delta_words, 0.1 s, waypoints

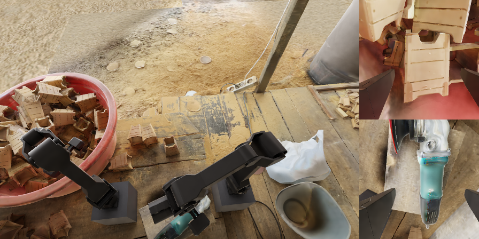R 3 747 117, 1 100 0, 61 -1 -79, 86. L -532 846 336, -3 100 0, 44 1 90, 85. Camera 1009, -2 83 56, 100 2 0

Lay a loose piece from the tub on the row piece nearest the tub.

R right 0 tipaway 0 L left 4 down 19 near 1 tipaway 0 open 1
